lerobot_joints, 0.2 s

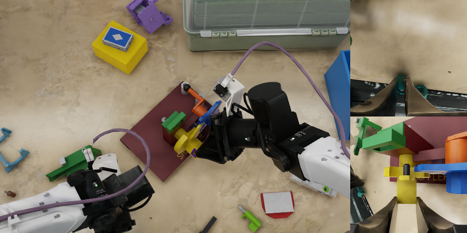R joints 28 84 37 5 -35 14, 238 -50 84, 22 80 -56, 60 -57 -57, 28. L joints -59 80 35 -43 -5 -75, 80 135 15, 8 3 -100, 28 -96 -1, 14. Camera 1 1 849, 38 1 -93, 0 -100 -1
{"right_j1.pos": 27.9, "right_j2.pos": 84.5, "right_j3.pos": 37.1, "right_j4.pos": 4.7, "right_j5.pos": -35.4, "right_j6.pos": 13.5, "right_grip.pos": 31, "left_j1.pos": -58.6, "left_j2.pos": 79.5, "left_j3.pos": 35.1, "left_j4.pos": -43.5, "left_j5.pos": -5.0, "left_j6.pos": -74.7, "left_grip.pos": 15}

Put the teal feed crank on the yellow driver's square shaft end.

{"right_j1.pos": 27.9, "right_j2.pos": 84.5, "right_j3.pos": 37.1, "right_j4.pos": 4.7, "right_j5.pos": -35.4, "right_j6.pos": 13.5, "right_grip.pos": 0, "left_j1.pos": -58.6, "left_j2.pos": 76.1, "left_j3.pos": 39.7, "left_j4.pos": -50.8, "left_j5.pos": -4.9, "left_j6.pos": -74.8, "left_grip.pos": 0}
